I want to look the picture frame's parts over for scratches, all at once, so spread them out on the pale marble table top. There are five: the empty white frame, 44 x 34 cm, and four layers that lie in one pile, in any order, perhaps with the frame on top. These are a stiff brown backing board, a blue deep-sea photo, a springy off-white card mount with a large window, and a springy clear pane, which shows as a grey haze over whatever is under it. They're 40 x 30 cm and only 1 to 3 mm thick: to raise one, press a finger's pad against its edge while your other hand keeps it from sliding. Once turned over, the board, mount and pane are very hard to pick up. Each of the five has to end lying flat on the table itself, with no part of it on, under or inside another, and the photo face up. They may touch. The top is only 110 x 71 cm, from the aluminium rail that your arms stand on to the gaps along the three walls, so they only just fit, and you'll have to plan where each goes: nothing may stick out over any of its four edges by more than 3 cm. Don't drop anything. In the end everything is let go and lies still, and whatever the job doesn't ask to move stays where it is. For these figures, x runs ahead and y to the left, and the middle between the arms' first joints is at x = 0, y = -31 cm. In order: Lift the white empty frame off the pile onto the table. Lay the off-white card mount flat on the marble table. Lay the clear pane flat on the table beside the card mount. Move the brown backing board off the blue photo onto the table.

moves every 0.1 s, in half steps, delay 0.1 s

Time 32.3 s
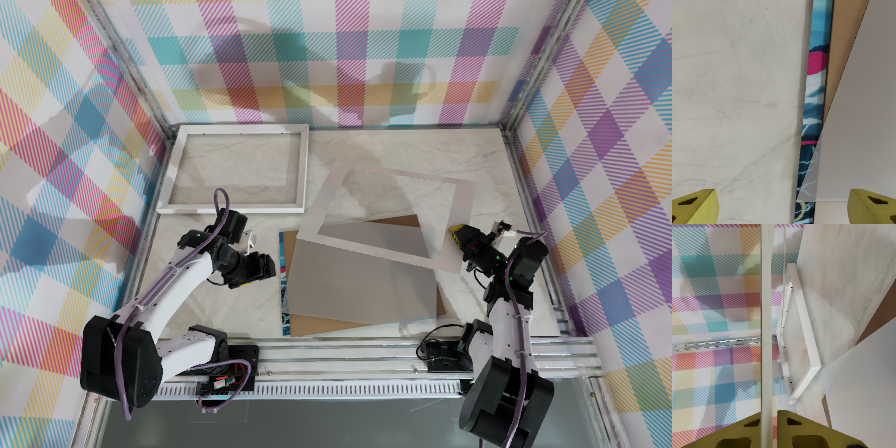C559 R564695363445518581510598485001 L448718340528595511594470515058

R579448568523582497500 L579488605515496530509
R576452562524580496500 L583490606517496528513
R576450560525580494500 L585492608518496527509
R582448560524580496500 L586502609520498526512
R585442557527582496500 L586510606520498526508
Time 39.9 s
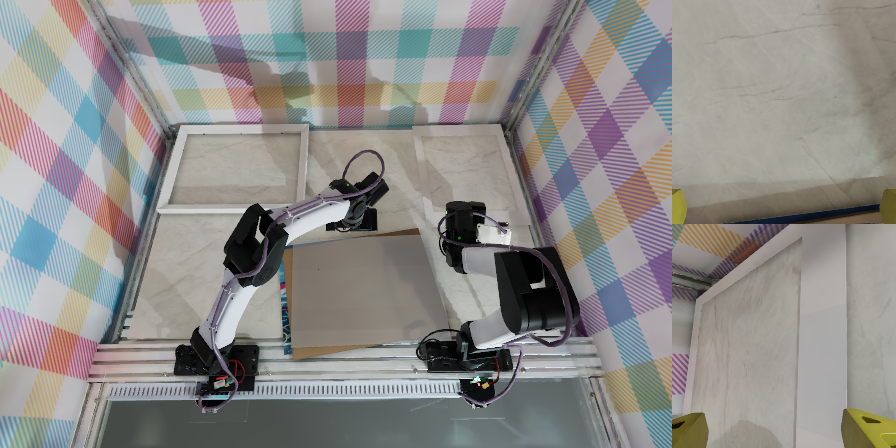C559 R592719383557547567507579439056 L504729384500594533600500501084

R504492476504504501500
R504494476
R504498476501504501500
R504504476
R504508476
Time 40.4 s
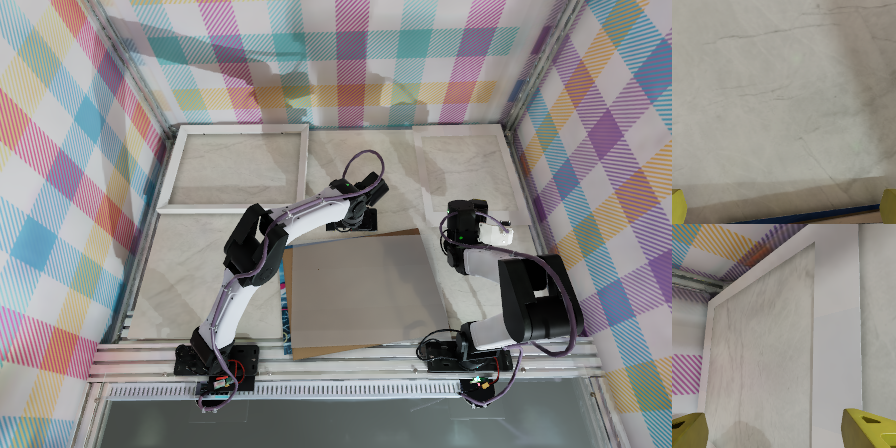C559 R592716383557545569507581442056 L504729384500594533600500501084

R503510477
R503510477
R503510477
R503508480
R503504486
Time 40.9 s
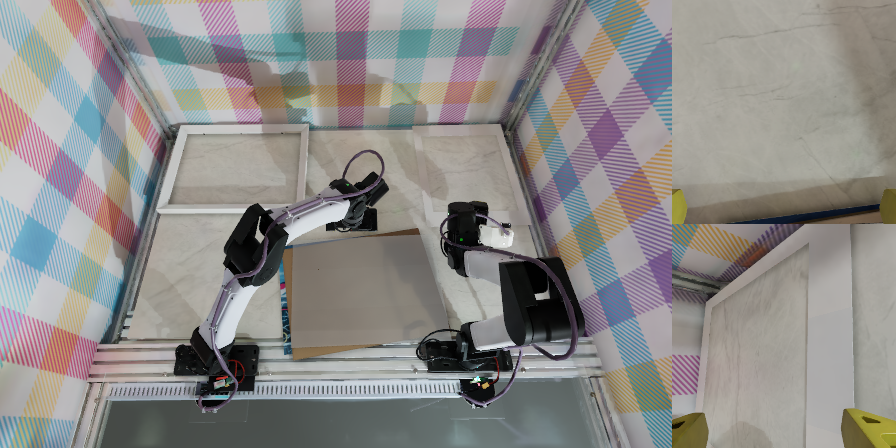C559 R592717381557546569506581441056 L504729384500594533600500501084

R504500493
R504498496
R503498497
hold
hold
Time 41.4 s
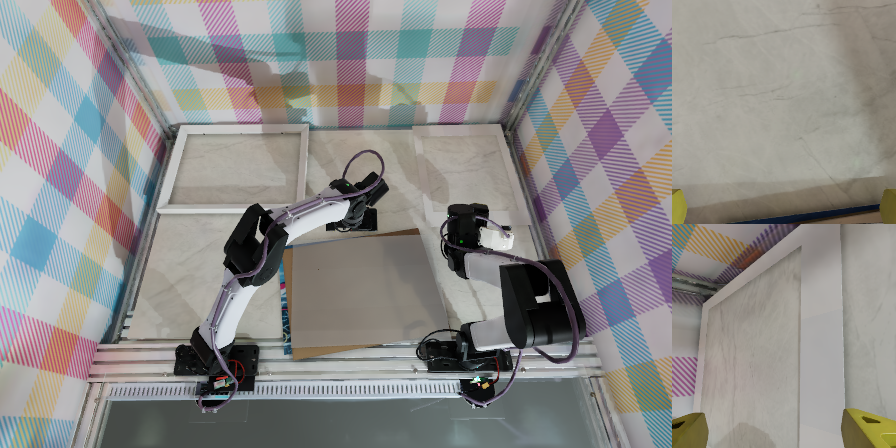C559 R592717380557546568505581441056 L504729384500594533600500501084

hold
hold
R493502493493486499500 L482492467490502490488
R484502487484470499500 L463482435479506479488
R475504483477456497500 L437468408472506474482
